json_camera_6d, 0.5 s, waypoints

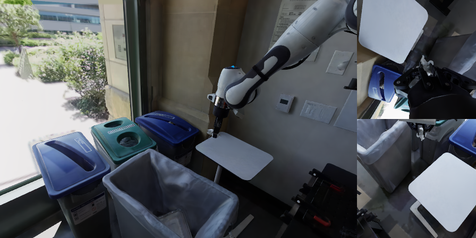R 192 79 907, -10 87 49, -28 44 -85, 28. Camera 690, 6 -89 -44
{"arm": {"position": [0.192, 0.079, 0.907], "rotation": [0.953, 0.226, -0.201, -0.284, 0.444, -0.850], "gripper": 0.028}}

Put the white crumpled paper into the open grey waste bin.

{"arm": {"position": [0.071, 0.147, 0.743], "rotation": [0.866, 0.311, -0.391, -0.488, 0.361, -0.795], "gripper": 0.000}}
